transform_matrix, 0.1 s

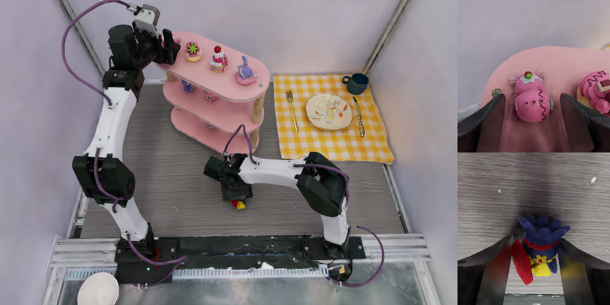R 177 1 20, 25 -4 -97, 11 -99 7, 46. L 540 210 393, 90 -42 -10, -43 -90 -1, 60. Camera -174 26 955, 50 0 -87, -1 -100 -1
right matrix: 0.962 0.114 0.248 0.177 0.128 -0.991 -0.043 0.001 0.241 0.073 -0.968 0.020; gripper: 0.046
left matrix: 0.088 -0.425 0.901 0.540 -0.058 -0.905 -0.422 0.210 0.994 -0.015 -0.104 0.393; gripper: 0.060

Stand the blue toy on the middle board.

right matrix: 0.962 0.114 0.247 0.177 0.128 -0.991 -0.042 0.002 0.240 0.073 -0.968 0.021; gripper: 0.000
left matrix: 0.085 -0.425 0.901 0.540 -0.059 -0.905 -0.421 0.210 0.995 -0.017 -0.102 0.395
